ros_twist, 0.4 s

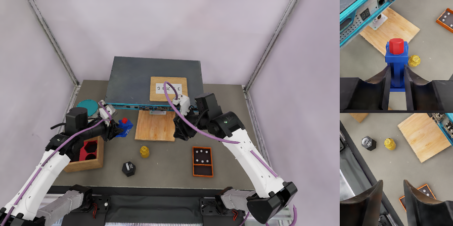R 236 -90 293, 30 69 -66, 83 -53 -18, 38. L 269 161 251, 58 -69 -43, -76 -65 1, 22. Camera -140 -46 964, 57 -1 -82, 2 -100 3

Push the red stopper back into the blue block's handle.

right_twist: {linear: {x: -0.002, y: -0.001, z: 0.001}, angular: {x: 0.00, y: 0.00, z: 0.01}}
right_gripper: {position: 0.038}
left_twist: {linear: {x: -0.017, y: 0.227, z: -0.010}, angular: {x: 0.24, y: 0.44, z: 0.90}}
left_gripper: {position: 0.000}
